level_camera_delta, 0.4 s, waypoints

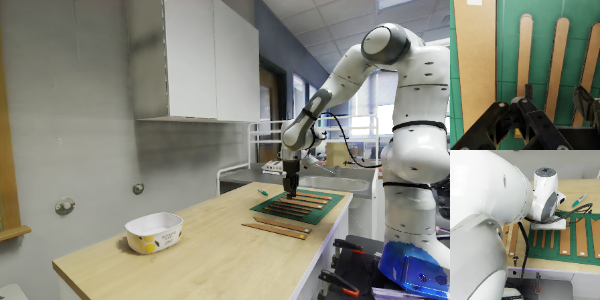R 296 293 986, 0 100 -1, -60 -1 -80, 47. Camera 362, 0 7 100, 100 4 0

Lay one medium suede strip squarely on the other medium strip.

R400497353501499500501
